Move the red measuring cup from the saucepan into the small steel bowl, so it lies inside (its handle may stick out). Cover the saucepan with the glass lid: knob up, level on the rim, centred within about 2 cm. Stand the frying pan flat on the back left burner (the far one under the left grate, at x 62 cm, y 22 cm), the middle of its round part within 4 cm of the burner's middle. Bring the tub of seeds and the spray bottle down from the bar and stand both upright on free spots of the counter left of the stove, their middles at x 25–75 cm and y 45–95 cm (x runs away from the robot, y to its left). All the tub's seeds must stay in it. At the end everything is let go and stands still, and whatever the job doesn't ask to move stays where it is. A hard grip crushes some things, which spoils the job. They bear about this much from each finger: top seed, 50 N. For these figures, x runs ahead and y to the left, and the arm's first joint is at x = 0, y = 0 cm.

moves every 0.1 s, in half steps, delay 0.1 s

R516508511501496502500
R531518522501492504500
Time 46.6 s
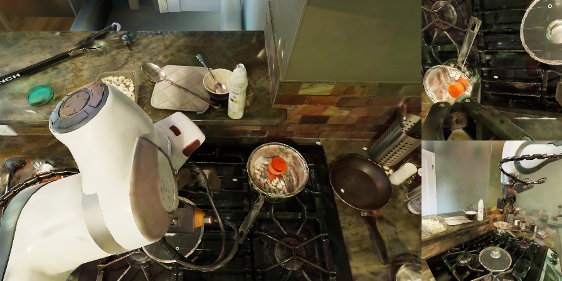C556 R488636306526596513404525512087e489569179

R567536542502482509487
R597552562501474512487
R621564577502468516480
R631570584502466516490
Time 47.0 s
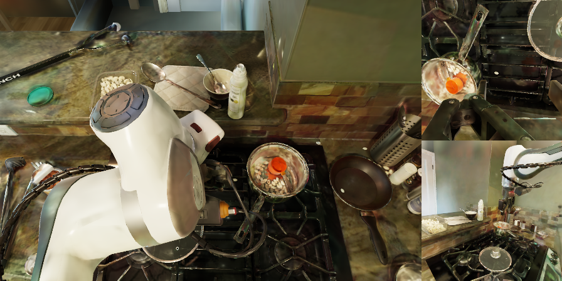C556 R499641313521596516402521504074e491569183

R631574587503464518481
R627572589503464518490
R626570591503462518481
R624566595503462518491
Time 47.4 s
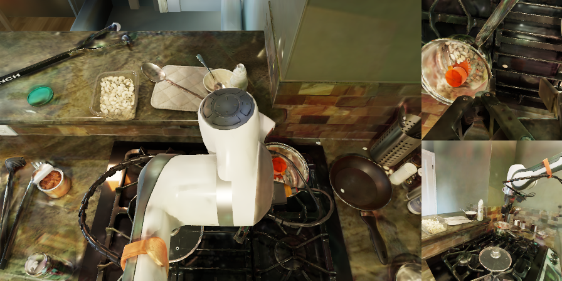C556 R521654325508598520402511486049e496569196

R629562601503462518483
R629562605505462516491
R623570607505464514484
R615578606504466512492
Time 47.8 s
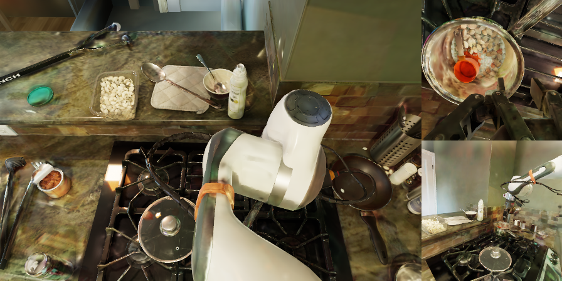C556 R536663334496598522404503471034e500571210

R579578588503476508494
R549572571504484505500
R523546550504490502500
R508518534503492500500
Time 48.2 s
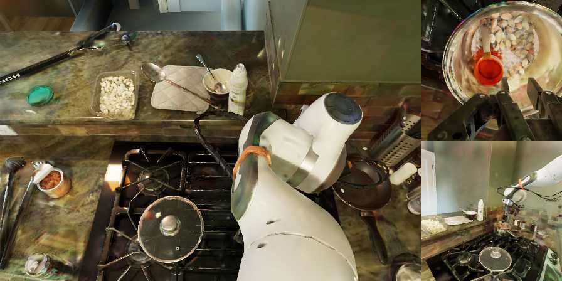C556 R546676343491597521407499463028e504575224

R505496524504494499500
R503486518506496501500
R501486514506496501500
R501490512
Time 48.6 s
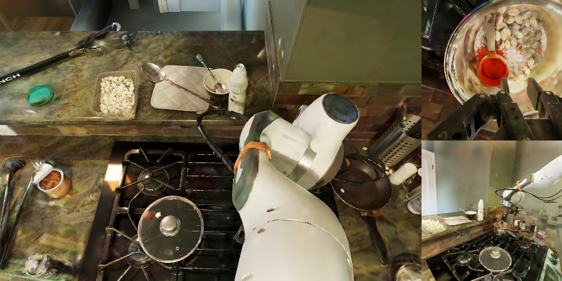C556 R546676345491597522408500462028e505576227

R502492509
R502496506
R502498503
hold
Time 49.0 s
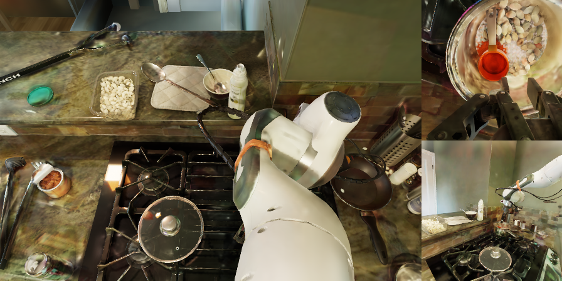C556 R546675346490597523408500461028e505576227

hold
hold
hold
hold
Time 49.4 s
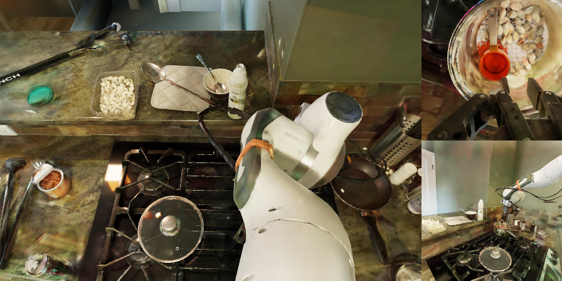C556 R547675346490597523408500461028e505577228

hold
R498526504498498501500
R497548510498494501500
R496578515499492498500
R494598519499490498500
R492598519499494498500
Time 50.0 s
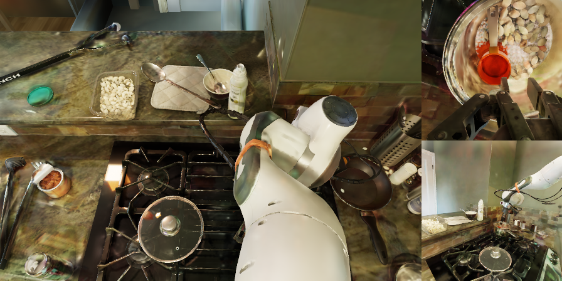C556 R546683348490597522409500458028e506579231

R492588516
R494564512
R496542508
R498520504
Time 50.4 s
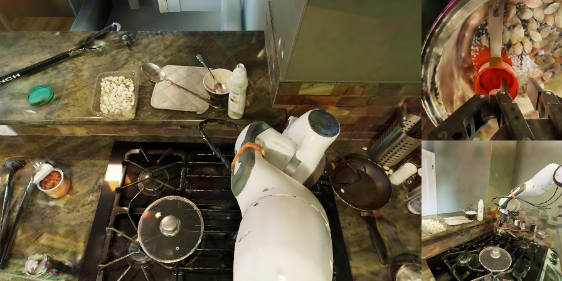C556 R545696350490597521410500457028e507582238

R498506501
R500498500501498502494
R500496500501498502494
R500496500500500500473
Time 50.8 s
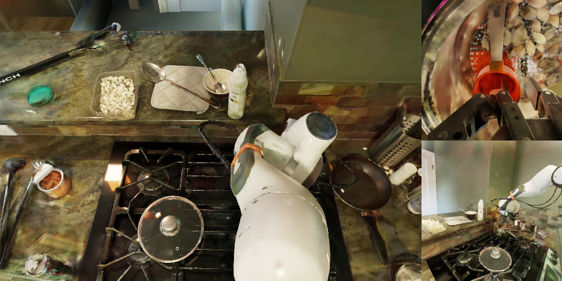C556 R545697350489597522410500456022e507583239

R499496498500500500478
R497498500500500500480
R497498500500500500491
R498500497500500500494
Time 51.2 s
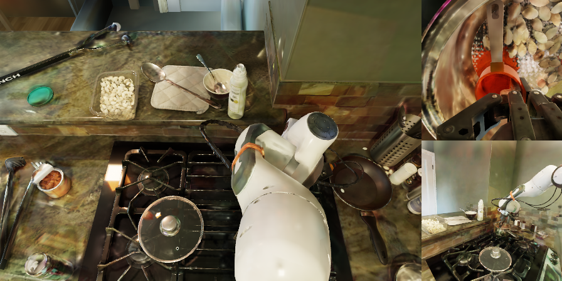C556 R545697351489597522410500456006e507583238

R498500497500500500494
R498500497500500500494
R498500497
R498500497
R499500496
R499500496
R499500496
R499500496
R500498497
R500498497
R500498497
R500498497
R498478497
R495458496
R491412494
R487372490
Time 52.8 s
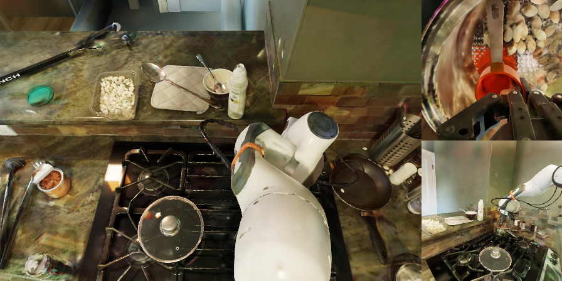C556 R544691351489597524410501456006e506581235

R487340482
R492320479493502498494
R533366448485504494494
R576418418477504490494
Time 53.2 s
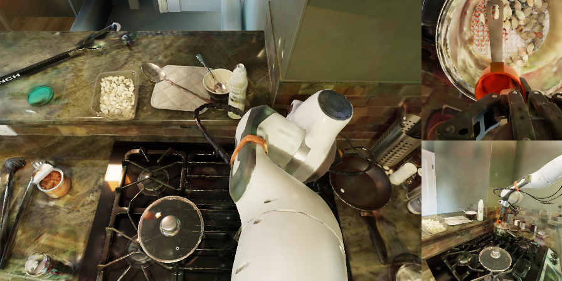C556 R542670349488596524411500454006e505577228

R613480395469506486494
R633516384466506485494
R638530384465504484494
R635534383468502484494
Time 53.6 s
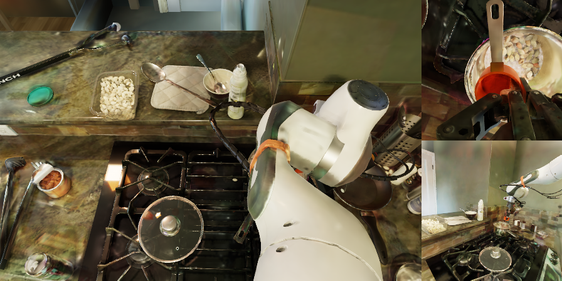C556 R561669331495599510410500456006e507575223

R633534384468500484494
R632534386468500484494
R633532384466498485494
R635530386466498485494
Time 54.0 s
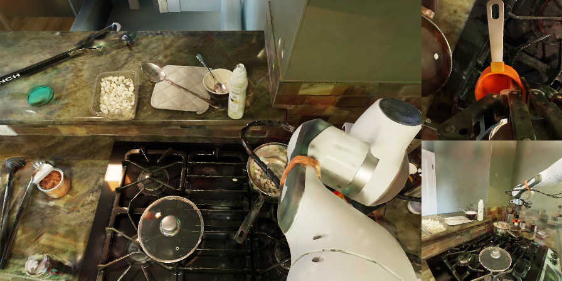C556 R580674313502600496410500457006e510575222

R635530386465498484494
R637530386465500484494
R637530386468500484494
R639528388468500484494
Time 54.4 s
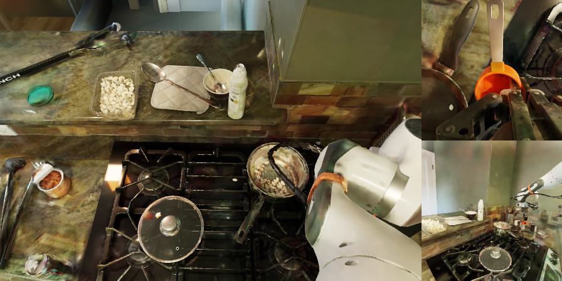C556 R596678298507598484410500457006e514576223

R640530390472500486494
R641532391475498486494
R641536398482498489494
R641540404484498489494
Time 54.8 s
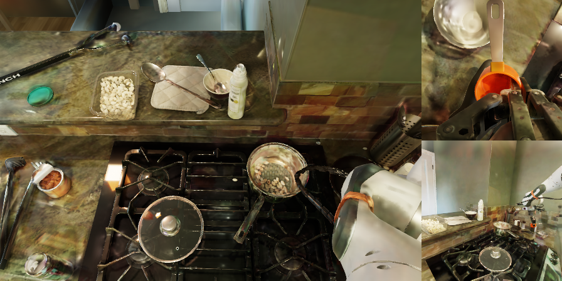C556 R615685278511596473410498457006e519579225

R622534423488498491494
R604526442491498492494
R573512470492498493494
R550502493492498493494
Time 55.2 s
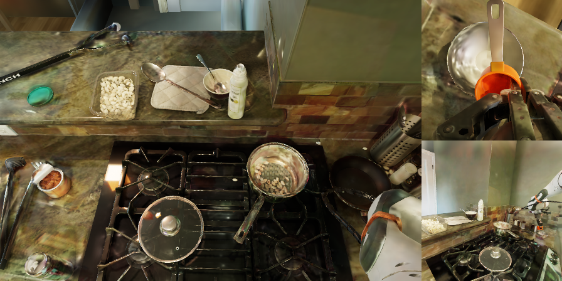C556 R625690267512595471410498457006e523581226

R535494506495498494494
R530492510495496494494
R527492510495498494494
R526492508495498494494
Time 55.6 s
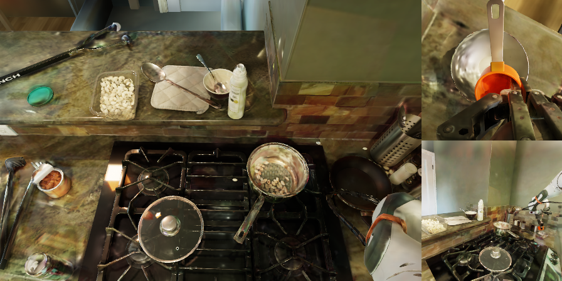C556 R627690268513595471410499457006e525582227

R525494506495498494494
R518498504495500496494
R510500500
R503500498
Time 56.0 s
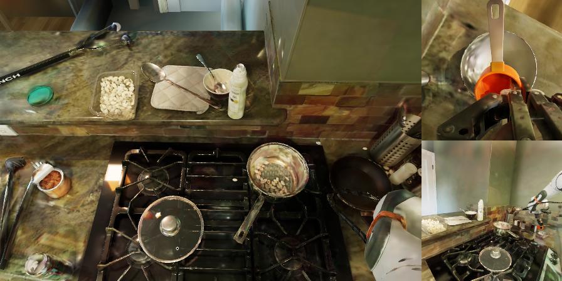C556 R630690269515594470410500455006e525583228

R499498496
R495496494
R494496495
R492496496
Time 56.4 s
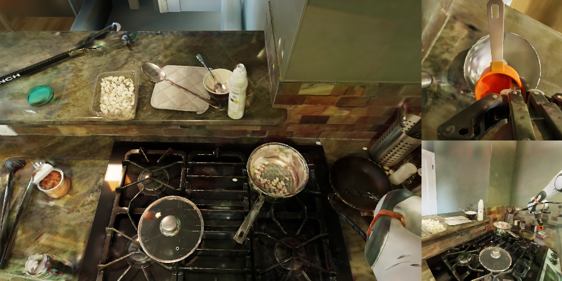C556 R630690269515594469410500456006e526584229

R493496498
R494496499
R494498499
R497498500
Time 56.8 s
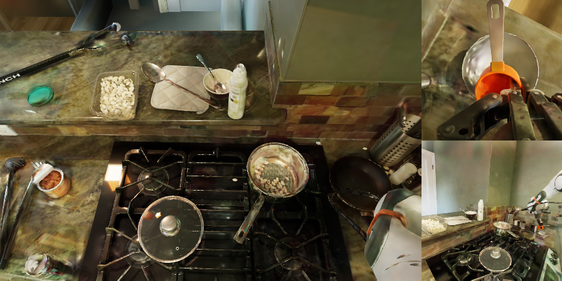C556 R630690269515594469410499456006e526584229

R497498500
R500520493
R505542486
R507574480
R514602475
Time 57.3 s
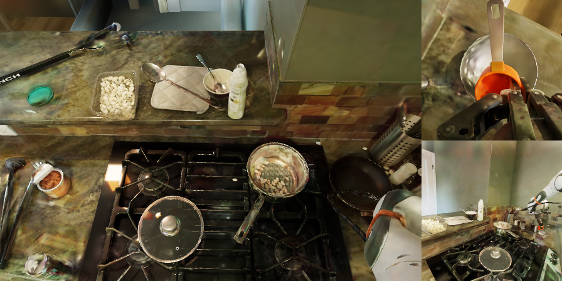C556 R629692267514594468410498457006e527584230

R516610481
R514606489
R510584500
R508564507506498498494
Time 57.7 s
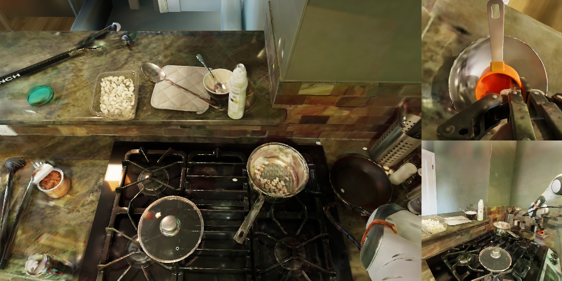C556 R631705264514593466410498457006e529587233

R504542509507498500494
R503528510509498498494
R502520509509500498494
R502518509507500500494
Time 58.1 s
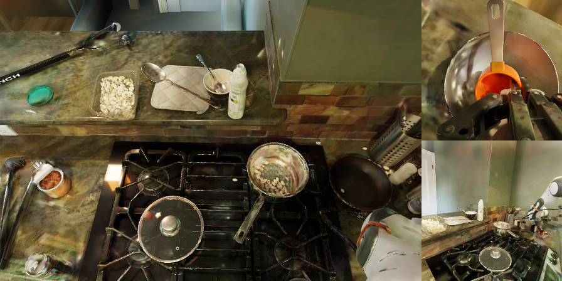C556 R631708264515593466410498456006e530589234

R500518507507500500514
R500516507507500500510
R499516506507500500510
R500512503
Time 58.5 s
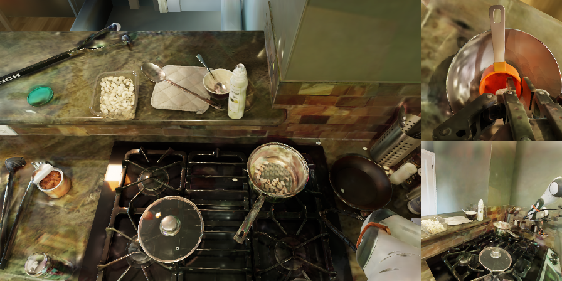C556 R632710265516594468410500456017e531589234

R497508502
R497504502
hold
hold
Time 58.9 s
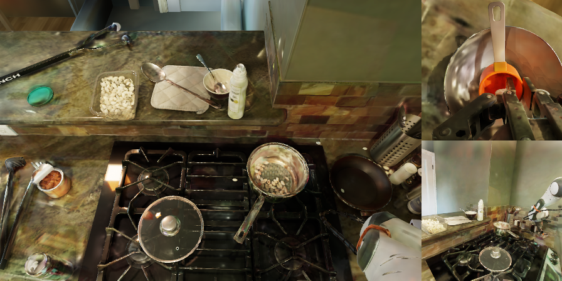C556 R631711265515594469410500456016e531589234

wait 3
R496476505
R494456512
R482424523
R468398531
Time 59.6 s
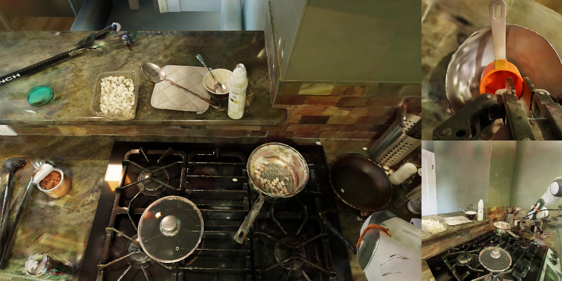C556 R631708266516594471410501456016e530588233

R437374540
R414360542
R394354542
R384354539494502499500
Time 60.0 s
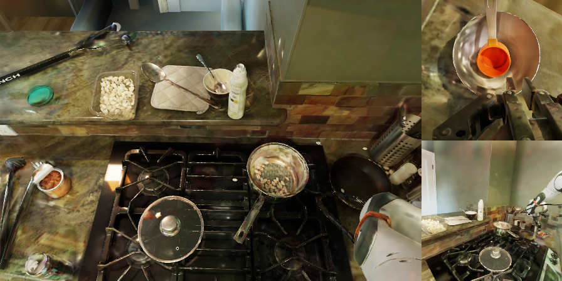C556 R620689276515595472410501456016e522581227

R371370532496504501500
R359386526497508500500
R345416517500512500506
R336438511500514500506
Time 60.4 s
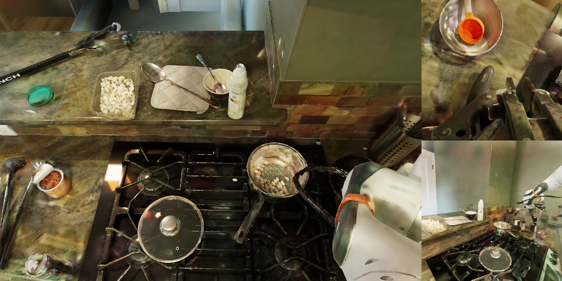C556 R600673285512596474409500459020e513575219

R329464506502518499510
R324482502504520499505
R323492501507522500509
R319496499508522501505
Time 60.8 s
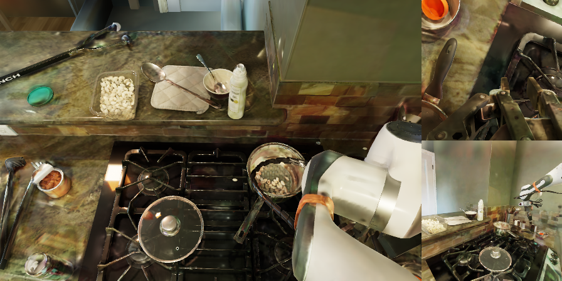C556 R578670289510597476406502466028e506571211

R320496500508522501509
R321496502511522502505
R322496504511524502509
R325498507511524502500
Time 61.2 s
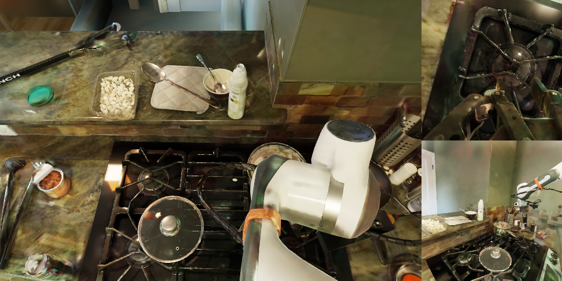C556 R548671293506598480403502477040e500569201

R327498510513524500508
R330500513513524500505
R331500515516522501509
R332500516516522501505
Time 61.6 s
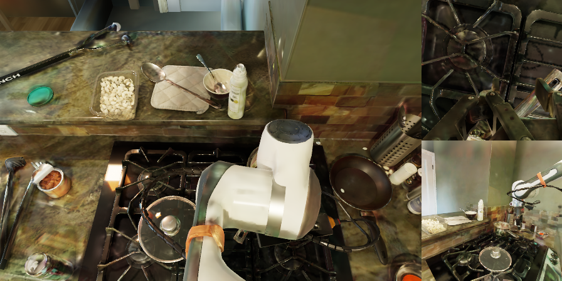C556 R525671296504599485401502487047e496568195

R334500515514524502509
R335500517513524500505
R336500518513524500509
R337500520513524500505
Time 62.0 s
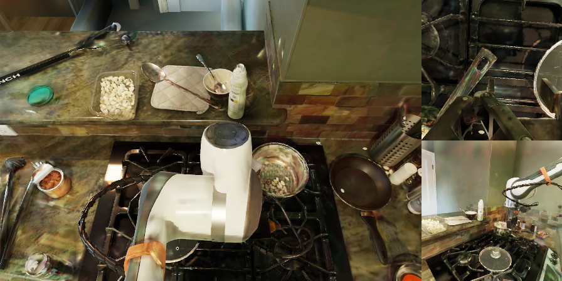C556 R495672301501600493400501499059e492568192

R340500520513522500509
R344500520511522502500
R372502516510518503506
R401502515507516502500
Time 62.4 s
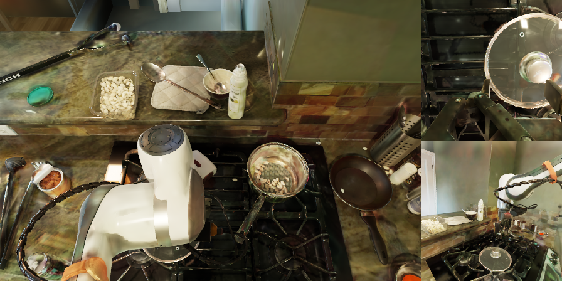C556 R472671303500600499400501508067e490568191

R444504512504510502500
R474504509501508502500
R492504509
R498504507
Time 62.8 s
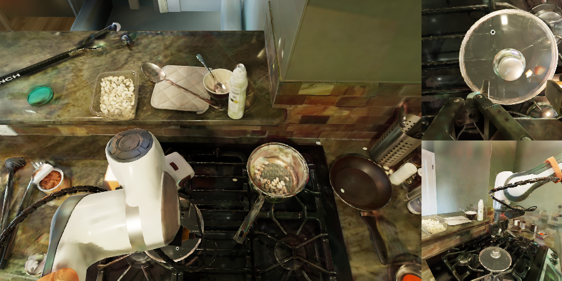C556 R468672304500600501401500511068e489568191

R496502505
R496502505
R496502505
R496500505
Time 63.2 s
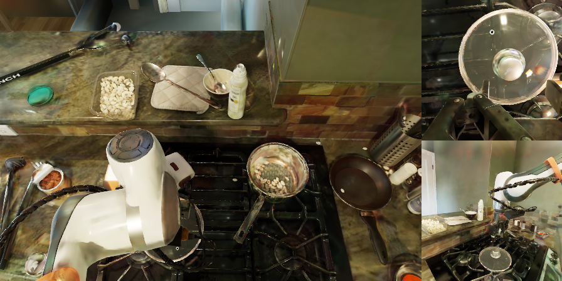C556 R468672304500600501401500512068e489568192

R498498504
R498496504
R500496503
hold
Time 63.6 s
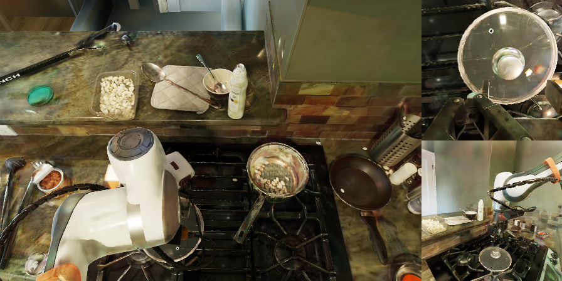C556 R467672305500600501401500512068e490568193

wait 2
R500500497
R500500497
R502500496
R502500496
R502500496
R502500496
R500522497
R502544499
R502574499
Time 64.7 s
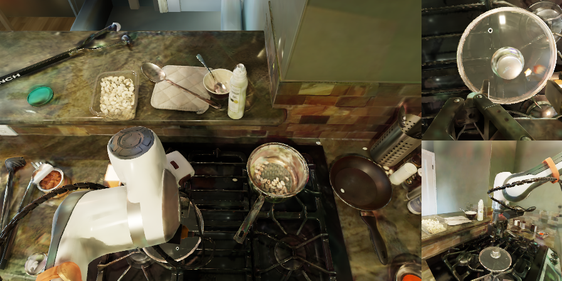C556 R467673304499600500401500512068e490568194

R501598502
R501600502
R501592502
R501568504
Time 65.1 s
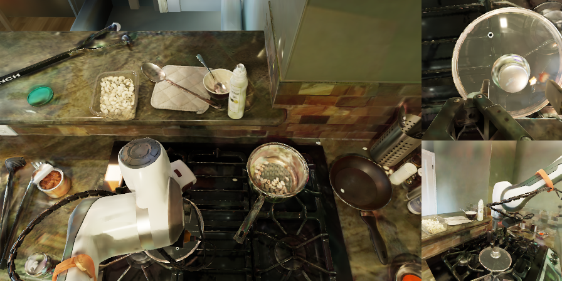C556 R467686304499600498401499513068e490569200

R501548504506498498500
R501528504506498495500
R502514503506498495500
R502508503506498495492
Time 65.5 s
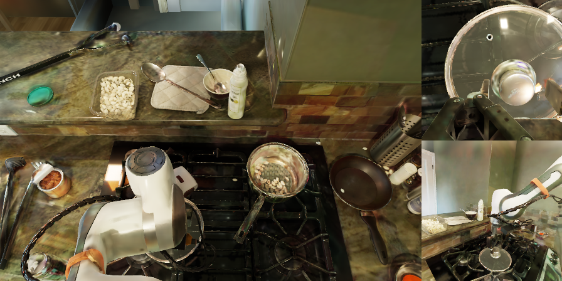C556 R467691304498600497401499513067e490569204

R502506503508498497492
R504506502508498497460
R504506502508498497460
R504504499505498496460
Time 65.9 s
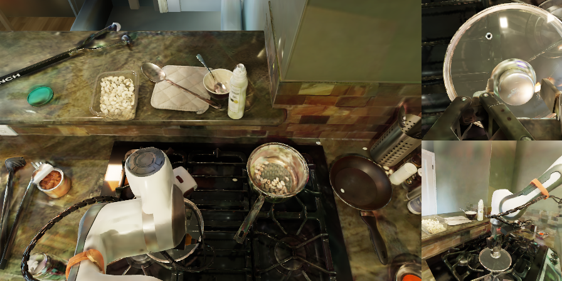C556 R467692305499600499401499512045e490569204

R504502499505498496460
R503502498503500498460
R505502496502500499460
R506486495500500500460
